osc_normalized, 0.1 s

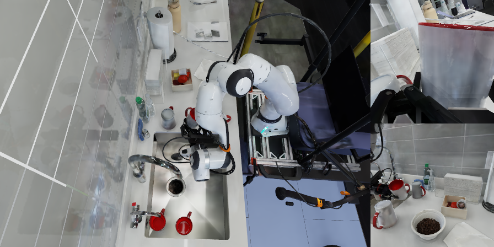R 420 58 101, 20 -98 -3, -91 -18 -38, 80. Camera 419 673 1262, 3 -45 -89, -100 -7 0

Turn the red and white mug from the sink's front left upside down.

[0.001, -0.002, -0.005, 0.052, -0.268, 0.001, 0.09]
